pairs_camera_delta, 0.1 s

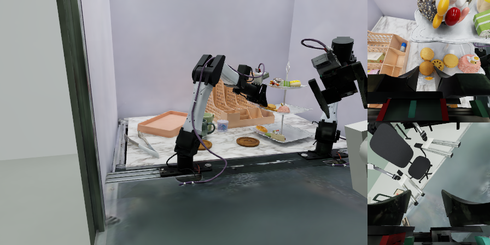R 450 -41 720, -39 58 -71, -73 28 63, 88. L 413 -101 1336, 86 25 44, 39 25 -89, 41. Camera 478, 0 -95 -30

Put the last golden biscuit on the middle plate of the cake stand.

R: rotation rx=+0.0 ry=-0.1 rz=+0.0 | L: position x=+4 y=-5 z=+3 rotation rx=+2.2 ry=+0.2 rz=-1.1 grip=-20
